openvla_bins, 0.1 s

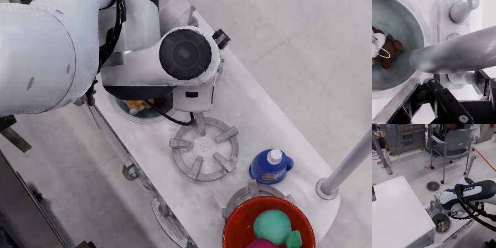R 30 -123 1036, 9 -9 99, 72 -68 -13, 51. Camera 983, 0 -35 -94

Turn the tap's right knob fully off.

129 129 128 126 129 137 151
